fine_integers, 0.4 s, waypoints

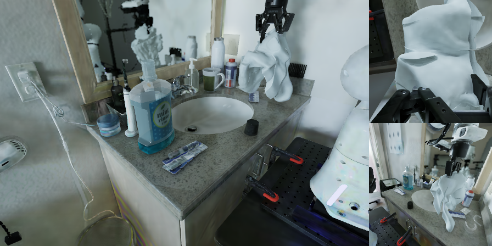R 369 -265 269, 0 3 -100, 98 -20 -1, 56. Camera 52 532 371, 61 -62 -50, -72 -69 -3
36858,-26469,26905,-24096,-19700,-307,5640

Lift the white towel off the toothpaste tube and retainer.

33674,-10868,28587,-25145,-18844,46,1606
